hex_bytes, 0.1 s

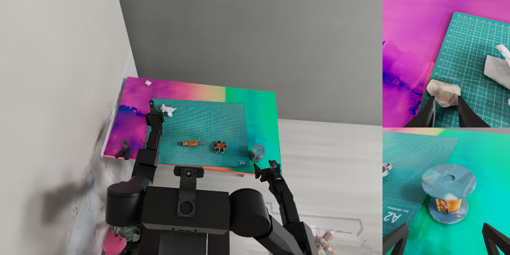R 410 1177 475, -23 38 90, 97 1 24, 84. L -202 1211 799, -18 71 69, 97 0 25, 25. Camera 1228, 2 86 51, 100 -2 0

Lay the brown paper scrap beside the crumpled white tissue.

80080080080080080026680E8037FD80A8027F4D46
